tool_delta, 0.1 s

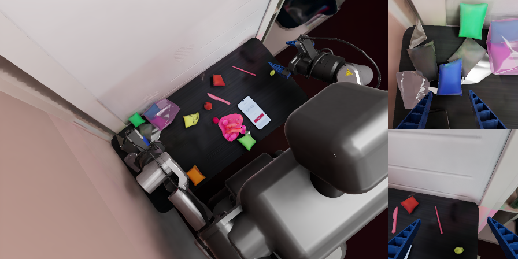R 314 1052 455, -64 57 51, 63 2 77, 101. L -181 1174 117, -29 89 34, 75 -1 66, 53. Camera 1243, 0 99 16, 100 0 0

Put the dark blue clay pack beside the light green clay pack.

L495499525500496502501
